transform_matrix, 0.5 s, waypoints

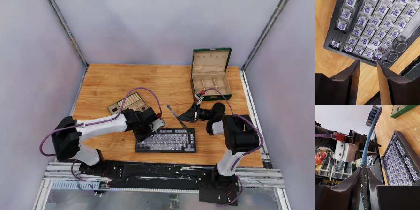R 266 -91 150, 7 100 2, 32 -1 -95, 9. L 162 98 75, 15 -19 -97, -83 -56 -2, 27. Camera -146 -47 954, 50 9 -86, 13 -99 -3
right matrix: 0.944 0.324 0.068 0.266 -0.070 -0.007 0.998 -0.091 0.324 -0.946 0.016 0.150; gripper: 0.009
left matrix: 0.535 -0.831 0.153 0.162 -0.810 -0.556 -0.188 0.098 0.241 -0.023 -0.970 0.075; gripper: 0.027

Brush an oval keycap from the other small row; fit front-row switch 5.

right matrix: 0.945 0.323 0.057 0.264 -0.059 -0.004 0.998 -0.089 0.323 -0.946 0.015 0.150; gripper: 0.000
left matrix: 0.929 -0.262 0.260 0.225 -0.258 -0.965 -0.049 0.141 0.264 -0.021 -0.964 0.079
